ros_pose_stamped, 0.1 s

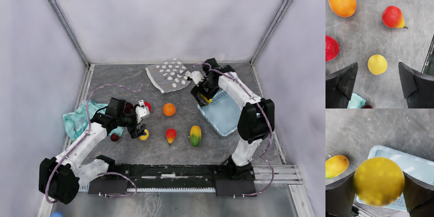R 352 -184 146, 20 25 -95, 77 -64 0, 75. L 201 139 141, 23 -73 -65, -95 -31 1, 79. Camera -165 16 950, 50 2 -87, 0 -100 -3
right_pose: {position: {x: 0.3516, y: -0.1835, z: 0.1461}, orientation: {x: -0.893, y: -0.421, z: -0.145, w: 0.069}}
right_gripper: {position: 0.0746}
left_pose: {position: {x: 0.2011, y: 0.1394, z: 0.1407}, orientation: {x: 0.735, y: -0.532, z: 0.336, w: 0.252}}
left_gripper: {position: 0.0789}

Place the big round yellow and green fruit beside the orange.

right_pose: {position: {x: 0.3524, y: -0.1450, z: 0.1462}, orientation: {x: -0.874, y: -0.458, z: -0.144, w: 0.078}}
right_gripper: {position: 0.0680}
left_pose: {position: {x: 0.2010, y: 0.1394, z: 0.1407}, orientation: {x: 0.735, y: -0.532, z: 0.336, w: 0.252}}
left_gripper: {position: 0.0790}
